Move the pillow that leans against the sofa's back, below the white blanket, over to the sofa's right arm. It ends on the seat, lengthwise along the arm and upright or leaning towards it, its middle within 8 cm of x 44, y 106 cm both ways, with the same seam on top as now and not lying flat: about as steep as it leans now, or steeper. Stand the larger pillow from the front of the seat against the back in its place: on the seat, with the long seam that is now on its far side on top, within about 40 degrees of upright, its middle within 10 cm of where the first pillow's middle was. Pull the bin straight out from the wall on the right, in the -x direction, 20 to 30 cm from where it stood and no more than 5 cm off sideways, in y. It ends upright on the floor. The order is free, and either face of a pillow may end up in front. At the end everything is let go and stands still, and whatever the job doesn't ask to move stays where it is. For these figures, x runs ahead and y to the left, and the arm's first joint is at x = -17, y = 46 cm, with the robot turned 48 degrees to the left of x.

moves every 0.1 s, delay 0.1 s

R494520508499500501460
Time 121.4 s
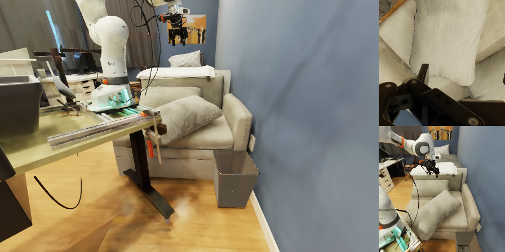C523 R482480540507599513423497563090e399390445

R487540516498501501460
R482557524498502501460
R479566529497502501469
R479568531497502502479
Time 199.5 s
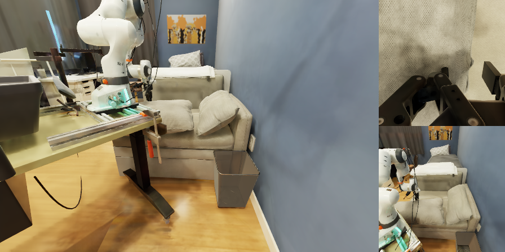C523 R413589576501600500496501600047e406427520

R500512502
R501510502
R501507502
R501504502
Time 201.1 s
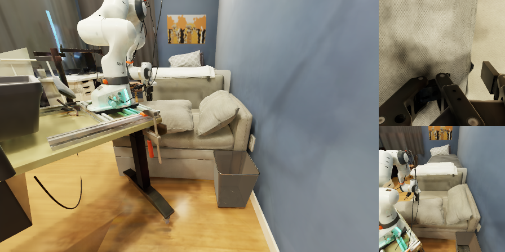C523 R413593577499600500495500600039e408430522

R500499500500500500467
R500498501500500500476
R500497501500500500480
R500497501500500500480
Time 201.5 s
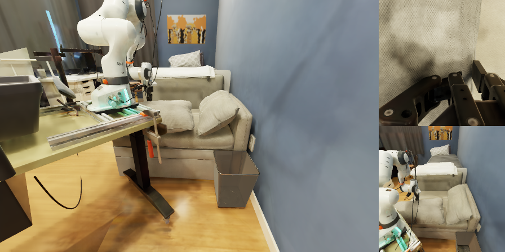C523 R413593577499600500495500600021e408430522

R500497501500500500480
R500497501
R500497501
R500497501
R500497501
R500497501
R500497501
R500497501
R500498501
R500498501
R500498501
R500498501
R500498501
R500498501
R500498501
R500498500
R500498499
R500499498
R500499498
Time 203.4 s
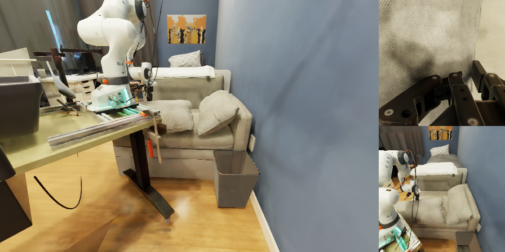C523 R413593577499600501495499600021e408430522

R499481495503502500490
R499464492507504500490
R500449493511505500490
R500440493513506500490
R502440506514505500478
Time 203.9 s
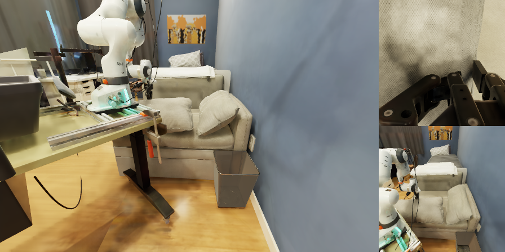C523 R413586579500600508497492600023e408425519

R505443520515505501477
R507453531515504501476
R509461537515503500476
R510468541514502500490
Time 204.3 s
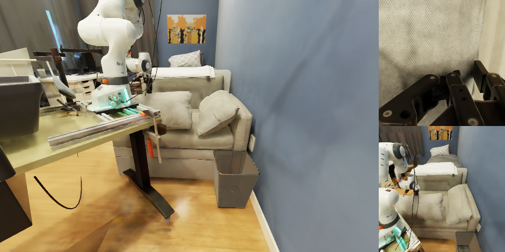C523 R413573584500598520500480598025e409417513

R507478532511501500490
R506479535511500500490
R507478539512500499490
R508476546513500499490
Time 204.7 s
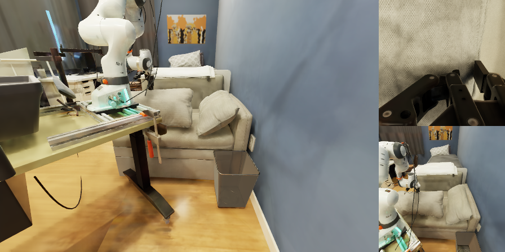C523 R416565595500595532503468595025e412416512

R507481540511499499490
R508481543512499499490
R509482546513499499490
R510482551514499499490
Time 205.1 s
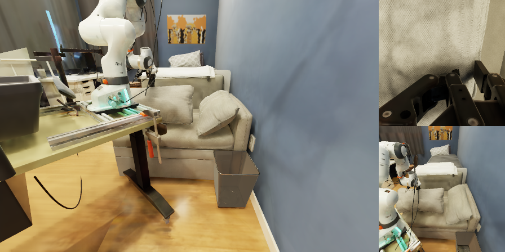C523 R417559605500592540503460592026e413416512

R508486544512499499490
R509485547513499499490
R509484550515499499490
R509481555516499499490
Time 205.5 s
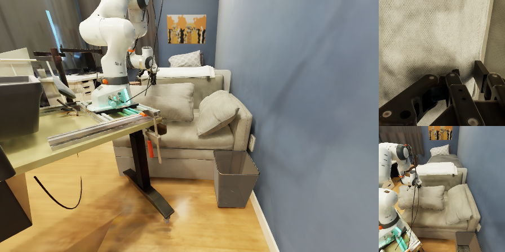C523 R419555614500588548503452588026e416418513

R508484548514499499490
R509483551515500498490
R510482553516500498490
R510480558518499498490
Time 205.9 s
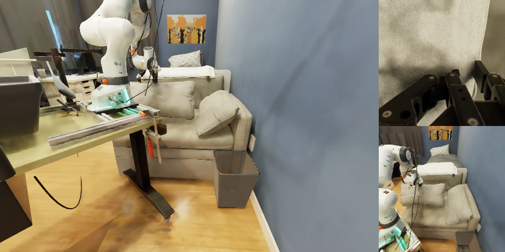C523 R421551625500583556503444583026e418422516

R508482550516499499490
R510482553516500499490
R511481555517500498490
R512478560519500498490
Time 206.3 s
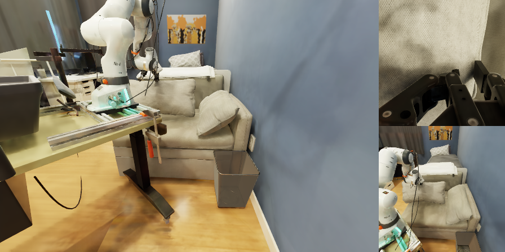C523 R423548634500578563502437578026e421426518

R509481552517500498490
R510481554518500499490
R511481557518500499490
R512480561519500498490
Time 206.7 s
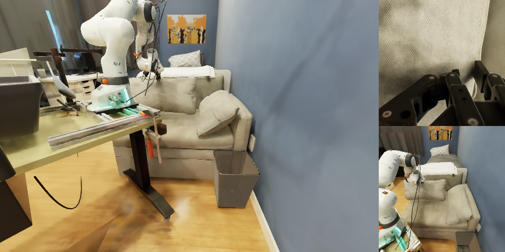C523 R425545645500571570502430571026e423431521

R514480565521501498490
R514480568522501498490
R514481565521501498490
R515484565521501499490
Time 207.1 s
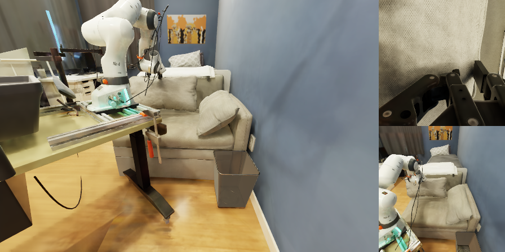C523 R428542660500563578501422563025e426442525

R516484565521502499490
R516485561520502499490
R516488562520502498490
R516491561519502498478
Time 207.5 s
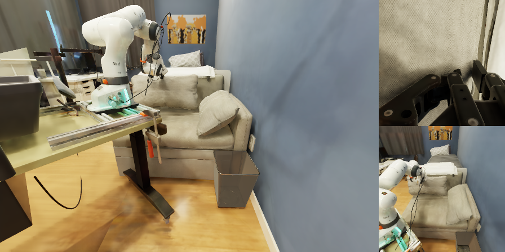C523 R430540673500554584501416554022e427455529

R515492551517502498479
R515499538515503499480
R515506527513504499490
R513511519510503498490
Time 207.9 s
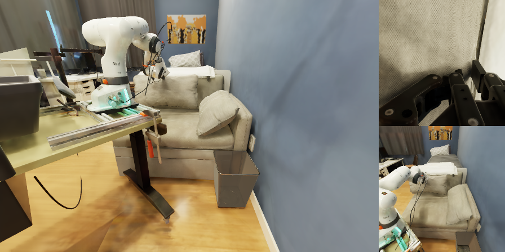C523 R431541684499548588501412548020e426471531

R510512513509503498490
R508510510508503498490
R506502509508503498490
R504498508508503498490
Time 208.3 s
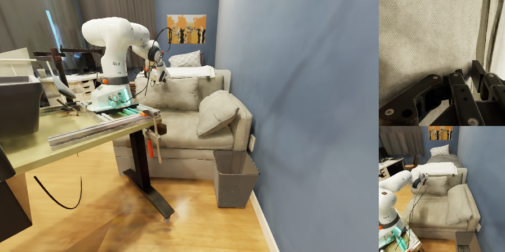C523 R434548686499548588501412548020e425482530

R501497508508502498490
R500499507507502498490
R500501505507502498490
R501504504507502498490
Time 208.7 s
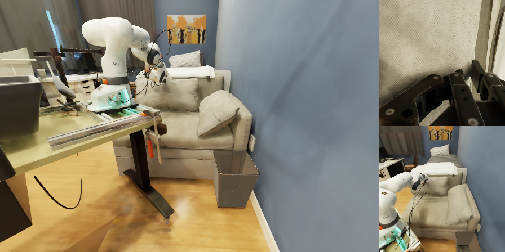C523 R434549687499547588502412547019e424487530

R501506502506502498490
R501506501506502498490
R501505500505502498490
R501505500505502498490
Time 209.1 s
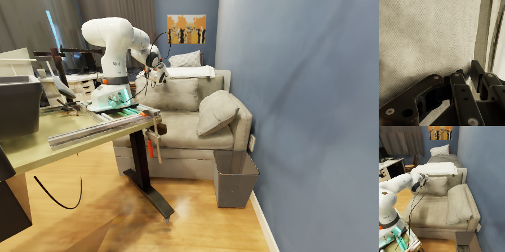C523 R434549688499546589502411546018e422490529

R501505499505502498490
R501505499505502498490
R500505499505502498490
R501504499504502498490
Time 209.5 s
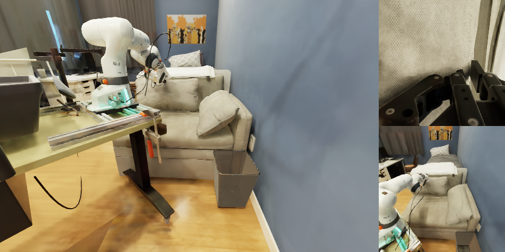C523 R434550688499545589501411545017e421492529

R501504498504502498490
R501504498503502499490
R501504498
R501504498
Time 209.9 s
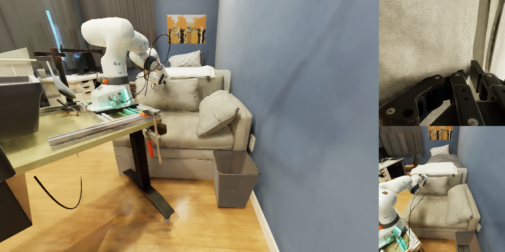C523 R434550688502542591501409542016e419496528

R501504499
R501504499
R501504499
R501504499
R501504499
R501504499
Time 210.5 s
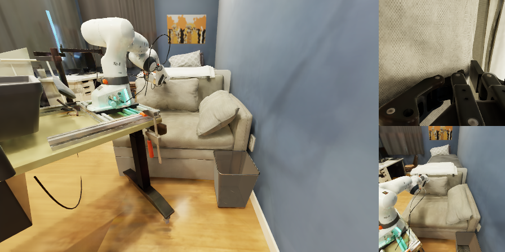C523 R434550688502541591501409541016e418497528

R501503499
R501503499
R501503499
R501503499498499500537
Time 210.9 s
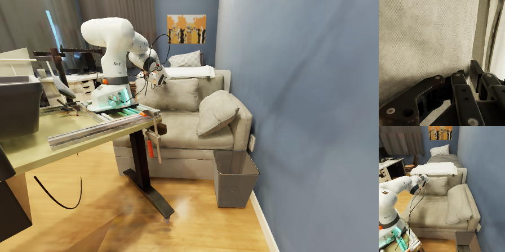C523 R434550688502541591501409541016e418497528

R501503499498499500537
R501503499498499500536
R499503499498499501527
R498502500498499501518
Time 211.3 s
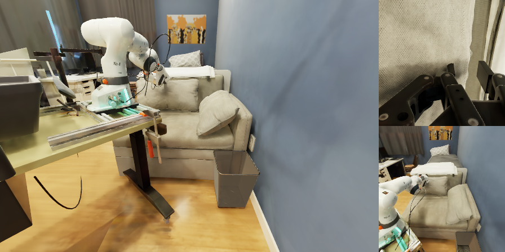C523 R435550688503541591500409541039e418497528

R497501500499499501509
R498500500
R498501500
hold
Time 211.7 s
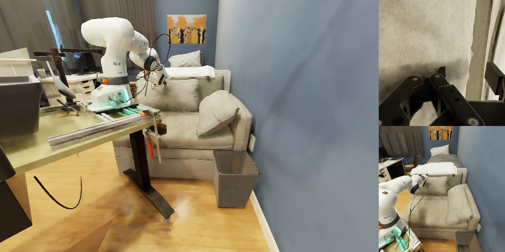C523 R434550688502542591501409542053e419496528

hold
hold
hold
hold
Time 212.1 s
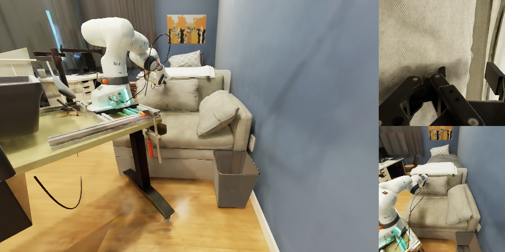C523 R434550688501542591501409542053e419495528

R501498490499500499500
R501495479498500499500
R502495480e524444507
R505494474496502501500e524436506
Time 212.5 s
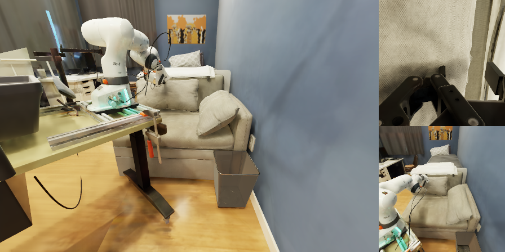C523 R432550687501542591499409542053e421491529

R508494471495502501500
R506494470495502501500
R505495475497501500500
R505495477
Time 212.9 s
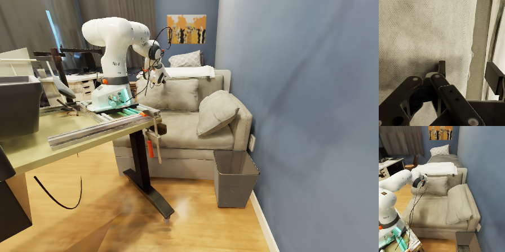C523 R433549682500545589501411545053e427479530

R506495480498502499500
R505495482
R505493484
R505492485499502498500
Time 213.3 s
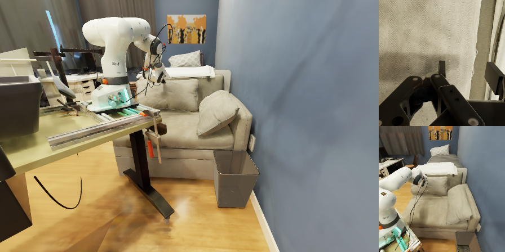C523 R432549677500547588501412547053e429472530

R507492485
R508492487
R508492490
R508493493
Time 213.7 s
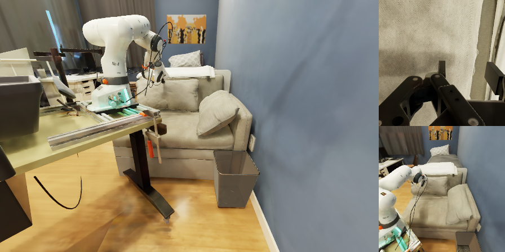C523 R432548675499549587501413549053e430467529

R508494495
R508494496501503499500
R508494497501503499500
R506495498
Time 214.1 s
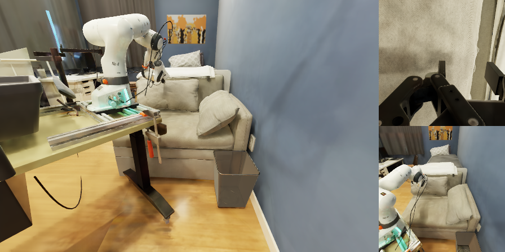C523 R433548673500549587501413549053e431465529

R502496500
R499498501
R498499501
R498500501
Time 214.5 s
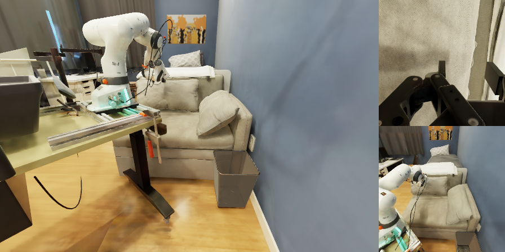C523 R434546673502549587501413549053e430464529

hold
hold
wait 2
R508495474493504501500
R515489448486508503500
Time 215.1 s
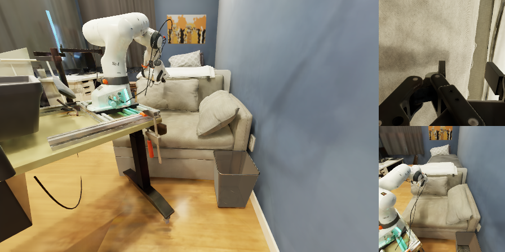C523 R434547672502549587501413549053e430462529

R519481425480511503500
R520474409476512504500
R519474399474512505500
R518478393472512506500
